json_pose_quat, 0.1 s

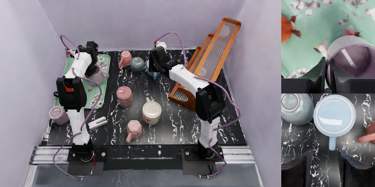R 472 -62 155, 76 13 -63, 11 -99 -8, 46. L 445 348 108, 22 52 -82, 83 -55 -13, 7. Camera -179 20 953, 50 1 -86, 0 -100 -1
{"right": {"position": [0.472, -0.062, 0.155], "rotation": [0.058, -0.902, -0.032, -0.426], "gripper": 0.046}, "left": {"position": [0.445, 0.348, 0.108], "rotation": [0.193, -0.849, -0.436, -0.226], "gripper": 0.007}}

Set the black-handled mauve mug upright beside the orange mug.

{"right": {"position": [0.469, -0.074, 0.119], "rotation": [0.016, -0.920, -0.040, -0.389], "gripper": 0.045}, "left": {"position": [0.451, 0.363, 0.116], "rotation": [0.219, -0.826, -0.450, -0.258], "gripper": 0.000}}
